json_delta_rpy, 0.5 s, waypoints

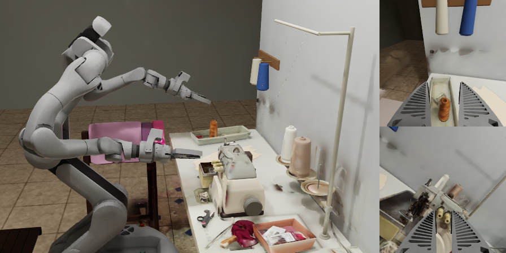R 400 -195 216, 99 1 -12, 8 -80 60, 36. L 523 464 252, 88 19 -43, 21 -98 0, 73. Camera 213 -1733 904, 9 93 -34, 99 -10 0

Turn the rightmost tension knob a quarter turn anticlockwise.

{"right": {"position": {"x": 14.7, "y": -41.9, "z": -20.5}, "rotation": {"roll": -4.6, "pitch": -0.8, "yaw": 1.5}}, "left": {"position": {"x": -5.8, "y": -1.9, "z": 11.1}, "rotation": {"roll": -0.2, "pitch": 0.7, "yaw": -0.3}, "grip": 0.62}}
